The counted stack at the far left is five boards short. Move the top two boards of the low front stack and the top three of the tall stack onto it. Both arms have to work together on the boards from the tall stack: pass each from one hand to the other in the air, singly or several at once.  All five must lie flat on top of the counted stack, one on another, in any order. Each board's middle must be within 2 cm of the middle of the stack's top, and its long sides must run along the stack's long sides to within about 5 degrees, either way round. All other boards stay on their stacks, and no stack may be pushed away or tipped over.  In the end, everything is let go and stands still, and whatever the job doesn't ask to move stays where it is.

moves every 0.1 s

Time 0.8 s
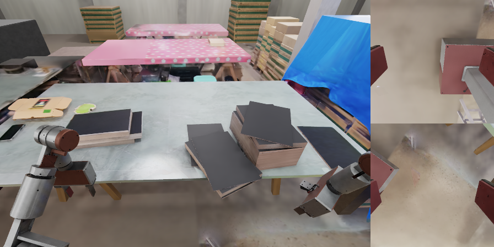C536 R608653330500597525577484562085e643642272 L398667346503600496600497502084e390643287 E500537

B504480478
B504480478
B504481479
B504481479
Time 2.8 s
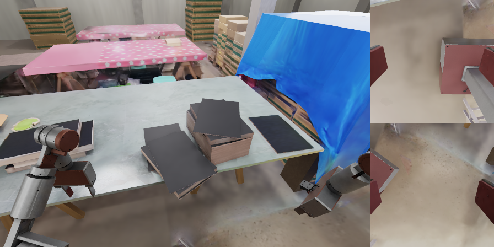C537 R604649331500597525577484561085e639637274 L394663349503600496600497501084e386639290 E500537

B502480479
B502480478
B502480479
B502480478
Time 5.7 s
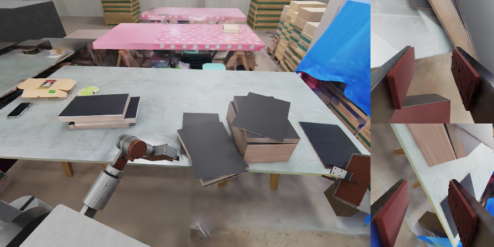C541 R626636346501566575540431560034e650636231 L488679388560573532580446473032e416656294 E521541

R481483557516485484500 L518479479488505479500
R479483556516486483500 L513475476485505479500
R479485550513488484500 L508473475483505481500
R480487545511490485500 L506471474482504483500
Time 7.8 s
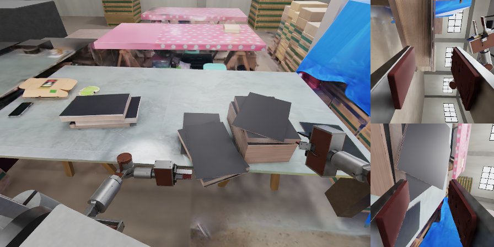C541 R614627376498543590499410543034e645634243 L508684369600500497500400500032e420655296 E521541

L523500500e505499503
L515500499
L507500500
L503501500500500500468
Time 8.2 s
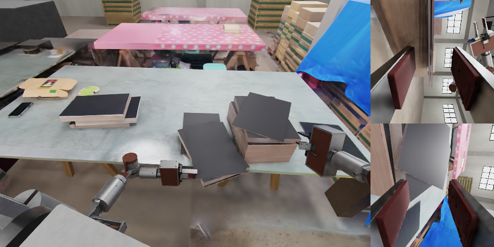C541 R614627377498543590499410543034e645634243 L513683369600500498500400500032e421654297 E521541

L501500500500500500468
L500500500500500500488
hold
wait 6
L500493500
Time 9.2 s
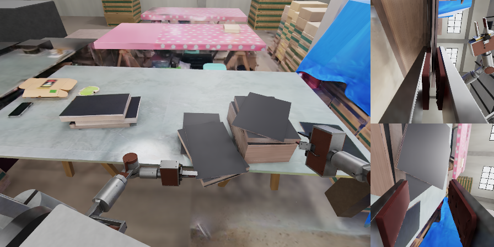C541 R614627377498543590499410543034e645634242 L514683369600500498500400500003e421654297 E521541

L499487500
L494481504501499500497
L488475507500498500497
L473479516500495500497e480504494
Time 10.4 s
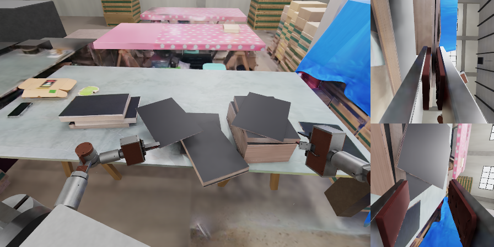C541 R614627377498543590499410543034e645634242 L468661397594500534500400501003e403656290 E521541

L445487532500483500497e499500495
L445487532501482500497e503501496
L445486533501481500497
L446487532500480500497
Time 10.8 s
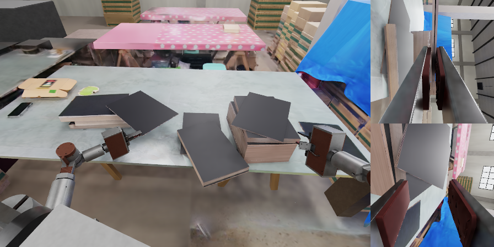C541 R614627377498543590499410543034e645634243 L440655413579500561499400500003e403657288 E521541

L445488531500480501497
L445489531500479501497
L445489532501477500497e520500503
L445489532501476500497e526499507
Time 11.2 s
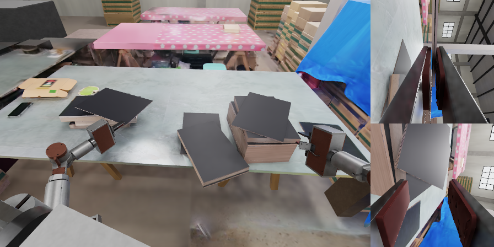C541 R614627376498543590499410543034e645634242 L418651425558500582500400500003e407657288 E521541

L445489532500475500497
L451490528500477501497
L457491524501480501497
L471494516501486500497
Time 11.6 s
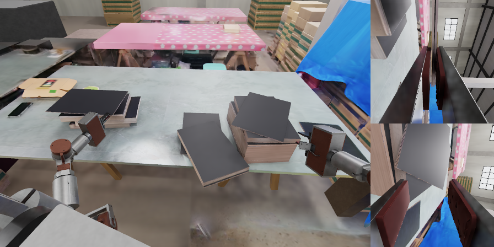C541 R614627376498543590499410543034e645634242 L395646437524500597500400500003e417655293 E521541

L483496510500491500497
L492498505500496500497
L498499501
hold
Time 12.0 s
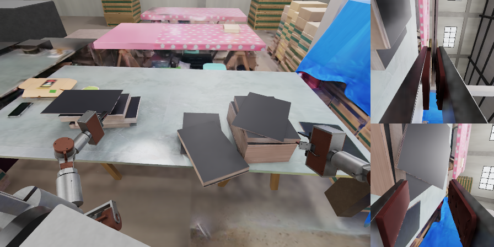C541 R614627376498543590499410543034e645635242 L392646439519500598499400500003e420654295 E521541

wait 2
R500505502502500500500 L501504505
R499510503505500500500 L502508509
R499523506511500500500 L505516519
R499533510516500500500 L507523528500500501497
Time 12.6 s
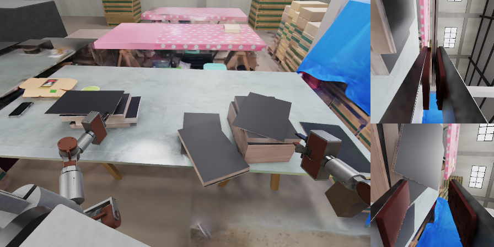C541 R614633379498530595499405530034e642640236 L393652445518500598500400500003e418653298 E521541

R499542511518500500500 L508526531
R497545512521500501500 L508526531
R497535513516500501500 L505522521
R496522516510500500500 L502517512499499500497
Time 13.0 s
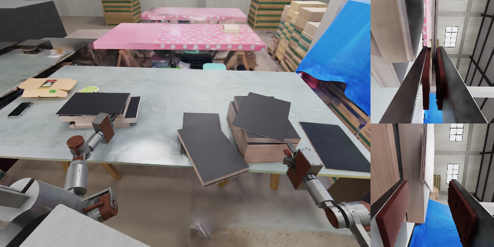C541 R614650385498505600499400505034e632648229 L396662456519501598501400501003e414651306 E521541

R498510521506500500500 L501514506
R498504524 L500512502
R499500523 L500508500500500499516
R499499520 L500504500500500499516
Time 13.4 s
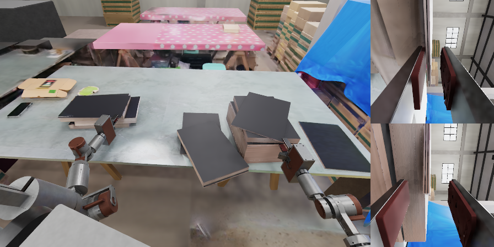C541 R613652394498502600500400502034e629646237 L396666457518501598501400501015e414650308 E521541

R498499512 L500504500500500500525
R499499505 L500504500500500500519
R500500502500500500467 L499502494500500499505
R499500501500500500467 L497501488
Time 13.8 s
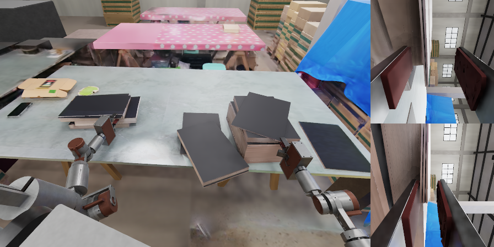C541 R613651397498501600500400501010e629645240 L396667456518500598501400500037e414651307 E521541

R499500500500500501487 L496502486
L498503485
L499502491
L500502498
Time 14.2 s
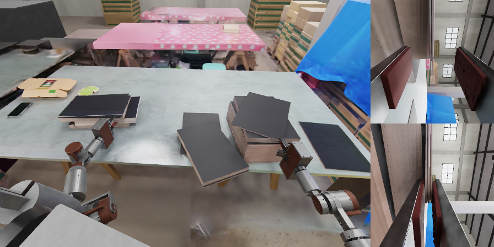C541 R613651397498501600500400501006e628645240 L395668451517501598501400500037e414652303 E521541

hold
hold
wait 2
R500493500 L500500503500500500462
R500487500 L501500506500500500462
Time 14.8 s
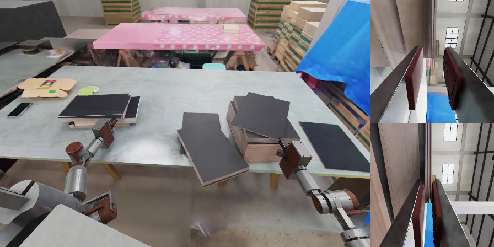C541 R612650397498502600500400502006e628645240 L395668452518501598501400501009e415652304 E521541

R494480498 L503500510500499500482
R488474497500499499496 L503499513500497500500
R471478492501497500496 L503499514501497499500
R456484488501496500496 L503499515501497499500
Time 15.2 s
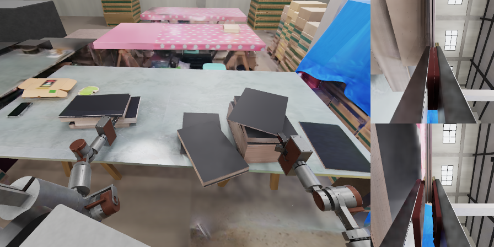C541 R603641394495501600500400501006e627647239 L396668457514500599501400500000e416650308 E521541

R446486485500495500496 L503499513500497499500
R441485483500495500496 L502499510500497499500
R440486483500494500496 L501500505
R439487483500492500496
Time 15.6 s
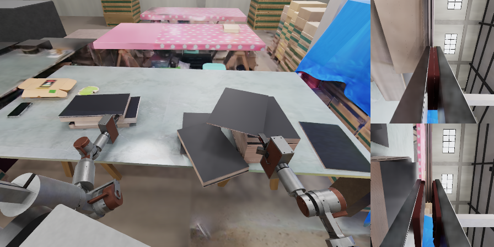C541 R578635387486502599500400502006e617651236 L397667461511500599500400500000e418649310 E521541

R440487483500491500496 L499499494
R440488482500491500496 L498499487
R440488482501490500496 L498490477
R439489482501489500496 L497480468
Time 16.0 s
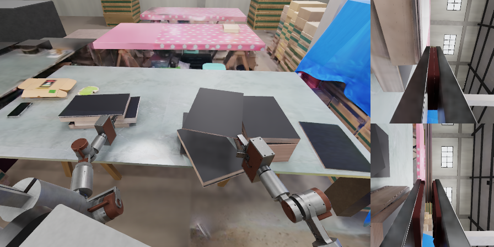C541 R552630379472501596499400501006e613651238 L395663453510499599499400499000e419651304 E521541

R439490481500488500496 L508474470498507505500
R439489481500487500496 L521471474496514507500
R439490481500486500496 L528468474494519508532
R439491481500485500496 L533465473493523509532
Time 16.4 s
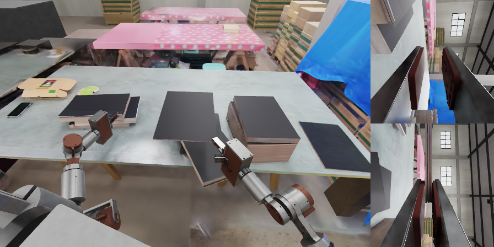C541 R525626370453502588499400501006e613648244 L406649442533508594508400506023e416654298 E521541

R446492483501486500496 L530464471494525508516
R453493485501487500496 L527463469494525507500
R468496490500491500496 L523464466494525505500
R481497494500495500496 L520463465494526504500
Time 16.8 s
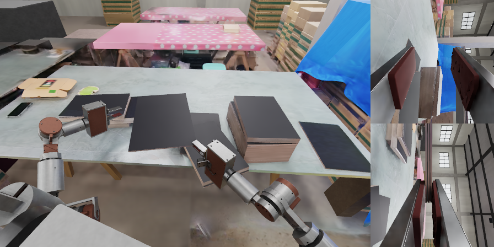C541 R507624364439501579499400501005e615643253 L418634427565520573519402510031e397651303 E521541

R491498497 L516463463494526503500
R498499500 L514463461495526502500
L511464459496526501500e467476529
L508464457497526500500e473475529
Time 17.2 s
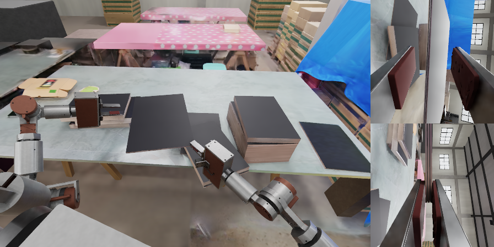C541 R506624364438502579499400501005e615643254 L425618409588526539525404508031e379642314 E521541

L505467461498524499500
L502472465498521499500
L501481476499514499500
L500488486500508499500
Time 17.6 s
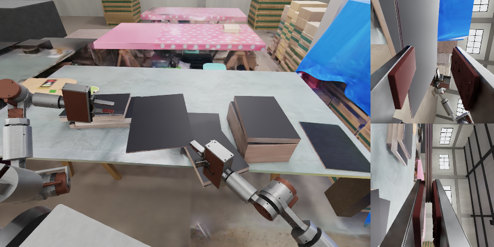C541 R506624364438501579499400501005e615643254 L426608397596525515525403503031e372635322 E521541

L500494494500504500500
hold
hold
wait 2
L502507500500500497500
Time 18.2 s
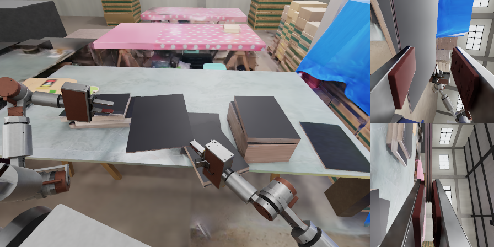C541 R506624364438501579499400501005e615643254 L426607396596525512525403502031e372635322 E521541

L505513500500500495500
L510526501500499490500
L513537501501499485500
L517536501500500486500
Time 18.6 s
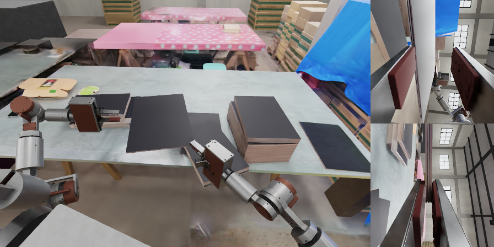C541 R506624364438501579499400501005e615643254 L429617396599511513511401500031e379641317 E521541

L520529502500500489500
L523516502500500494500
L525507502499500497500
L524503503
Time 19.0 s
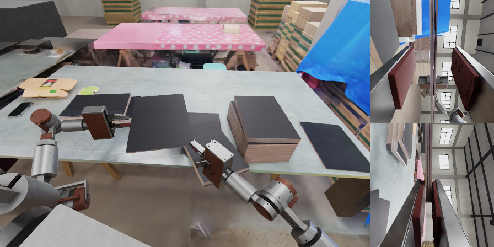C541 R506624364438501579499400501005e615643254 L440626397599500513500400501031e389646313 E521541

L522501503
L514499502
L506499500
L502500500500500500468
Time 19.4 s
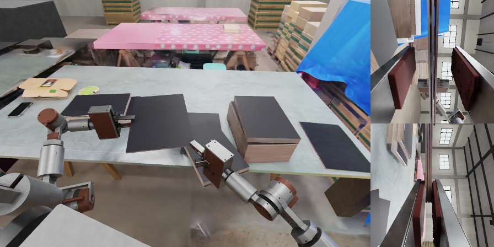C541 R506624364438501579499400501005e615643254 L445625398599500513500400501021e392647313 E521541

L501501500500500500468
L500501500500500500488
L500500500500500500494
L501500500500500500494
L500500500501500500494
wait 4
R501500500500500500530
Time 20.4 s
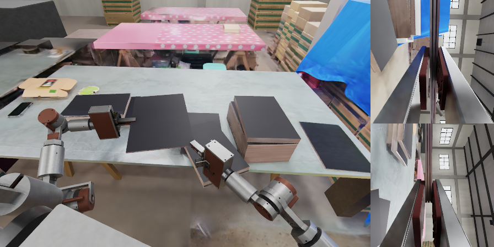C541 R506623364438501579499400501013e615643254 L445625398599500513500400500006e392647313 E521541

R501500500500500500530
R500500500500500500515
hold
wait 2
R504500495
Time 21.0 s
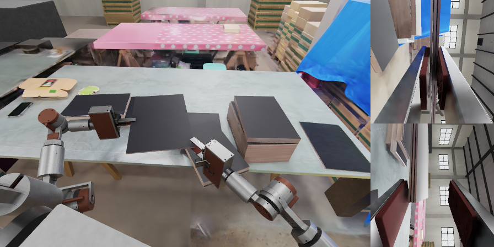C541 R506623363438501578499400500034e616643253 L445626398599500513500400500006e392647313 E521541

R507500491
R515501481 L494502503500497500495
R522501472 L488504506500494500495
R525502470 L473507513500486500495
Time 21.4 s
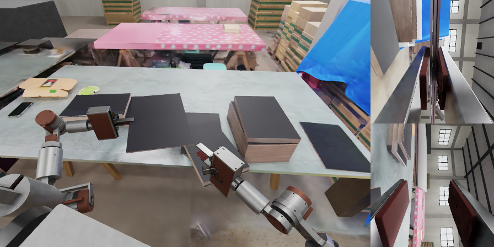C541 R513622354438500578500400500034e622645246 L441627400598500521500400500006e392648311 E521541

R525502471 L461510518500480500495
R518502479 L452513521499476500495
R511501488 L446514523499474500495
R505501495 L445514524500473500495
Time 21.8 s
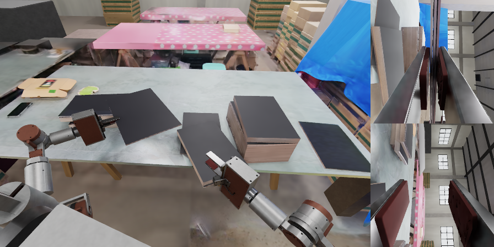C541 R519622346438500578500400500034e629646239 L419632410583500555500400501006e395652300 E521541

L445513524500473500495
Re496503497 L444513523500472500495
Re496503496 L444512524500472500495e531504494
L445512524500473500495e532501501
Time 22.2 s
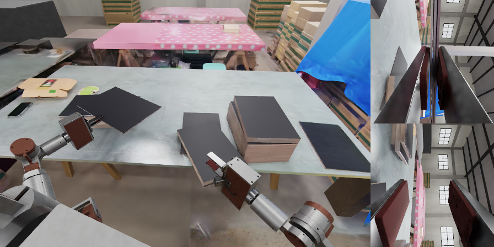C541 R520622346438501578500400500034e629647237 L394638420553501585500400501005e405654295 E521541

L445510524500473500495
L445510524500473500495
L446510523500473500495
L451508521500475500495
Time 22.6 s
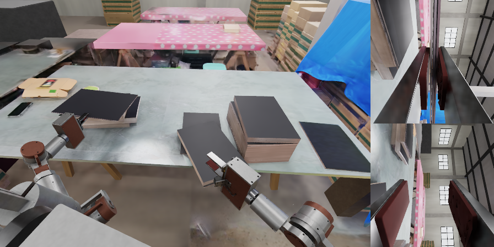C541 R520623346438501578500400500034e628647237 L370642430514501599500400501005e417653299 E521541

L456506520501478500495
L470504514501485500495
L484502508500492500495
L492501503500496500495
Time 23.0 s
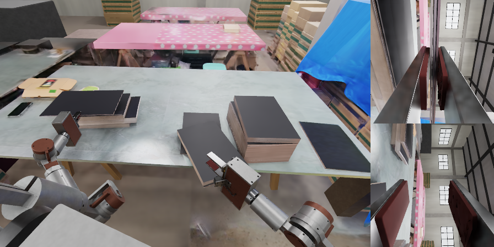C541 R520623346438501578500400500034e628647237 L358644435495501600500400501005e423650305 E521541

hold
hold
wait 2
L500504505
L500508510
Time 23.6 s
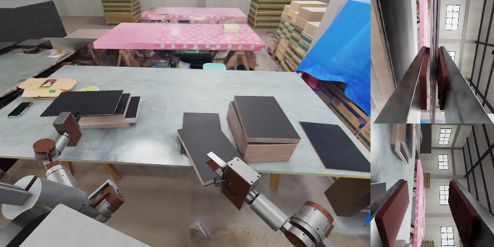C541 R520623346438501578500400500034e628647237 L358645436494500600500400500005e424650305 E521541

L501517519
L501523528
L500526530
L500527530
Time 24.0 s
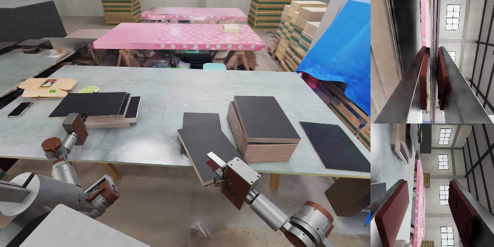C541 R520623346438501578500400500034e628647237 L358656448494500600501400501005e417649310 E521541

L499522521
L499518511
L499515505
L500512502
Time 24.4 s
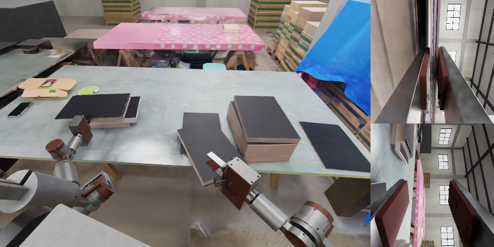C541 R520623346438501578500400500034e628647237 L359664453494500600500400500005e412647313 E521541

L500508500500500499514
L500504500500500499514
L500504500500500500524
L500504500500500500519
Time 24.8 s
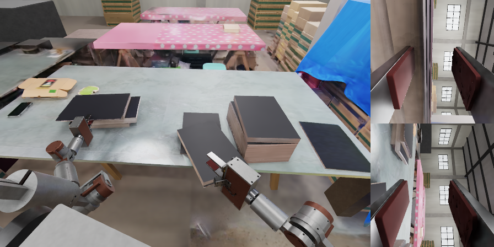C541 R520623346438501578500400500034e628647237 L358666453494500600500400500035e412647313 E521541

L500502496500500500505
L500501492
L501502484
L502503478
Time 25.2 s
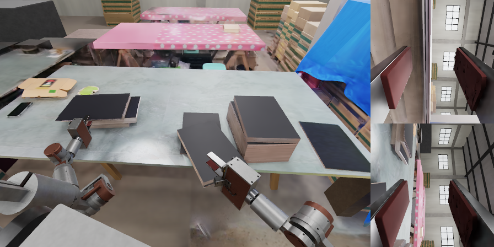C541 R520623346438501578500400500034e628647237 L358666448494499600500400499037e413649310 E521541

L502503482
L501502488
L501501494
L500501498
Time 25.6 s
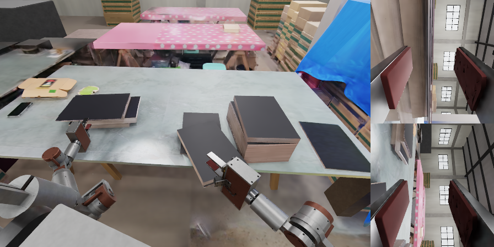C541 R520623346438501578500400500034e628647237 L358666444494500600500400500037e415650307 E521541

L500501500
hold
hold
L500501503500500500462
L500501507500500500462
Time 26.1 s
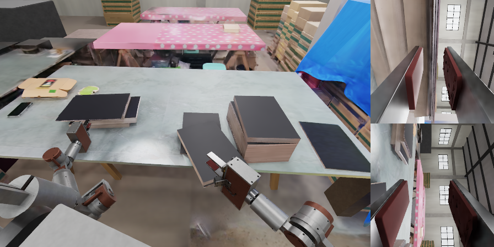C541 R520623346438501578500400500034e628647237 L359667444494500600500400500009e415650307 E521541

L500501512500500500482
L499500516
L499499516
L499499516
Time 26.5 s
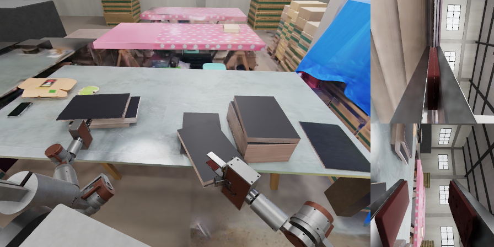C541 R520623346438501578500400500034e628647237 L358667451494500600500400500000e413648312 E521541

L499500516
L499499516
L499499514
L499499512
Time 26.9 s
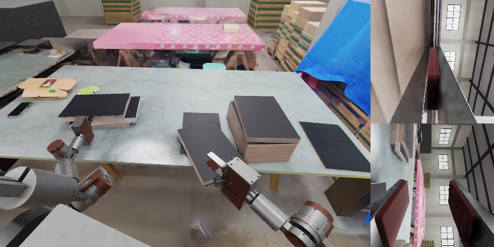C541 R520623346438501578500400500034e628647237 L358667457494500600500400500000e410645317 E521541

L500500507
hold
hold
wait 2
L500500494
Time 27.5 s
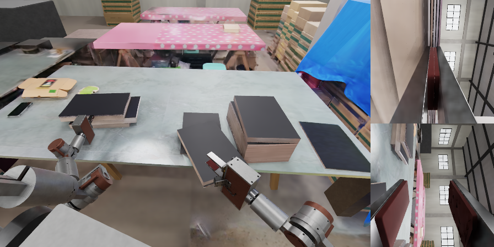C541 R520623346438501578500400500034e628647237 L358667458494500600500400500000e410645318 E521541

L500499489
L501493478500500500514
L502488469500500500509
L503478463500500501516
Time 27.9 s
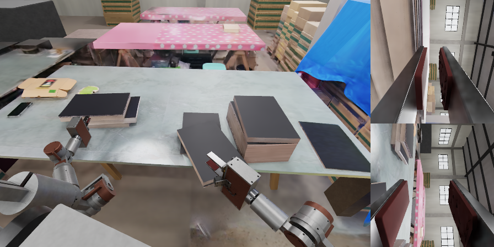C541 R520623346438501578500400500034e628647237 L357661447493499600499400499014e415649310 E521541

L503467459500500501514
L503469463500500501516
L503474469500500501512
L502484480499500500507
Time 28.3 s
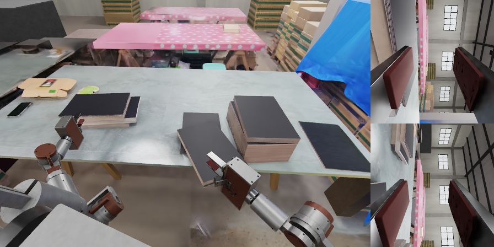C541 R520623346438501578500400500034e628647237 L359648433493499600500400499037e423652301 E521541

L501491488
L501496494
hold
hold
